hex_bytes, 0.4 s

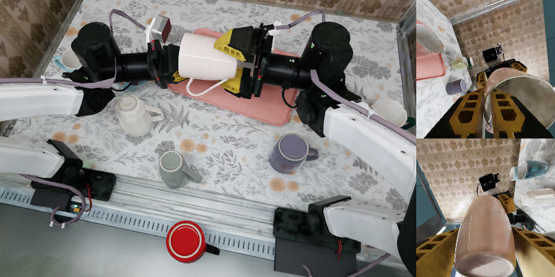R 22 413 346, -98 1 21, 0 100 -4, 74. L -26 447 369, 100 -3 7, -1 -97 -25, 7. Camera 701, 0 91 41, 100 0 0

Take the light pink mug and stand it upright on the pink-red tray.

7FA80F80A8168007DE09B7FB7EF7FE8117FE7D3FFA
